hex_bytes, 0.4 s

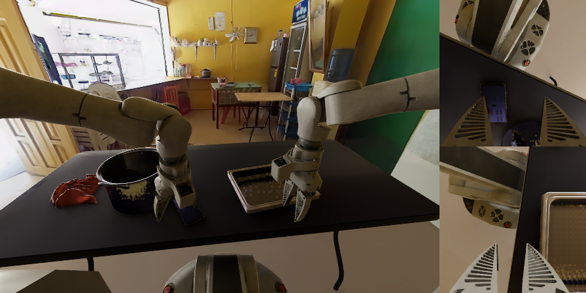R 238 454 424, 0 100 0, -25 0 97, 55. L -146 461 430, -12 97 19, -85 0 -52, 110. Base. Camera 570, 0 46 89, 100 0 0

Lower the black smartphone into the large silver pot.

80080080080080080089080080080080080080016B8FA7D1800
